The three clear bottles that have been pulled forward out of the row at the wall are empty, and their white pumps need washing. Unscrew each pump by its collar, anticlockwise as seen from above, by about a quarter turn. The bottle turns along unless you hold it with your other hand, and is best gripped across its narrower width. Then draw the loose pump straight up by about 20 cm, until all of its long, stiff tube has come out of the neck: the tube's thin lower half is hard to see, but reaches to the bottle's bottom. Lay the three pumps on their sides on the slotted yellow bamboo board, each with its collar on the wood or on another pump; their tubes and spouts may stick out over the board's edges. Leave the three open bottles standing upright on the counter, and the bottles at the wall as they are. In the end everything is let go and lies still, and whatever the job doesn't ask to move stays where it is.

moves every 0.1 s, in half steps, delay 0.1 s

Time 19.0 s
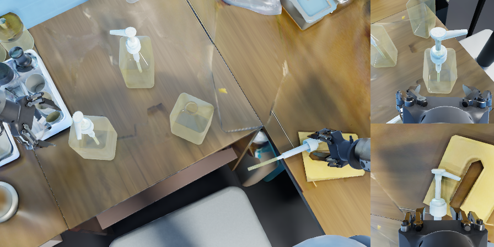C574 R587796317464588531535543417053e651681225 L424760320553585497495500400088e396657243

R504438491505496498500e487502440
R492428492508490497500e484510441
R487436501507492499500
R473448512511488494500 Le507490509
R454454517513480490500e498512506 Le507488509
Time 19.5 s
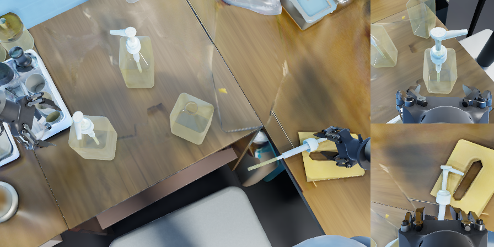C574 R587782316465588532541545421053e649681216 L425760320553585497495500400088e396657243

R445456516512478492500e500518511
R441456525516480494500
R438458523517478492500
R440466518511478494500
R440468518512478492506 L500500500500502500500
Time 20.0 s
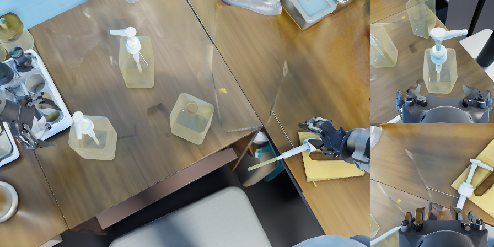C574 R574772320466587536558550435053e649682220 L424760320553585497495500400088e397655243

R438468523515476491506
R436470516514478493500
R440472518514478493500e504500556
R432472517515476491500 Le508490508
R440474518514478493500 Le507490509
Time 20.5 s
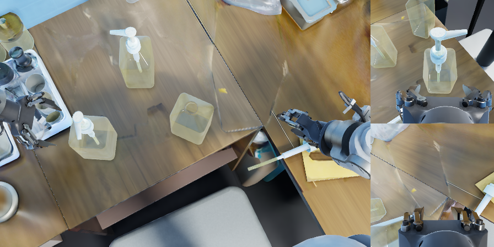C574 R559765326466585541573551455058e651681236 L425760320553585497494500400088e397655244

R435474514514476493500
R434474517517476492500
R436476512516478494500
R437478510516478494505
R433476510517476492505
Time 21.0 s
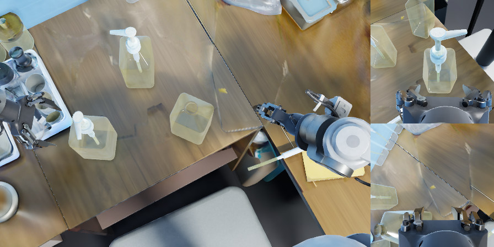C574 R545759330463581546582551475060e651676255 L424760320553585497494500400088e398654245

R440478509514478493500
R436478507514478493500
R431478510518478493500
R438480504517478492500
R438484497515476489500 Le508492508
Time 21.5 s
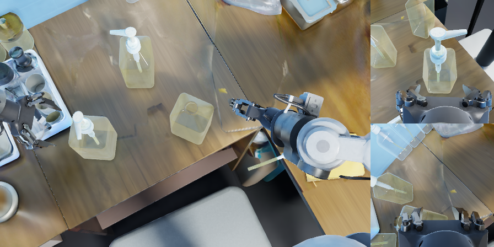C574 R531754334460576551587549494063e644664277 L424760320553585497494500400088e398654245

R430482501517476490500 Le508492508
R434486496515478491500
R434486491517478492500
R428484491518476493500
R434488487516478494500
